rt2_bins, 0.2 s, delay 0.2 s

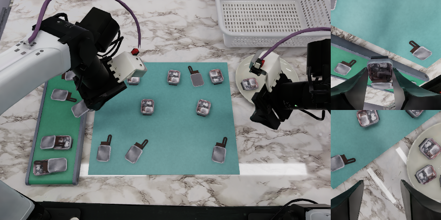R 278 -229 111, 34 53 -78, 83 -55 -2, 59. L 292 177 103, 8 -11 -99, -86 -52 -1, 38. Camera 7 3 704, 40 0 -92, 2 -100 1

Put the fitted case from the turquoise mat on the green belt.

0 128 128 128 128 128 128 83 123 143 128 127 128 111 177
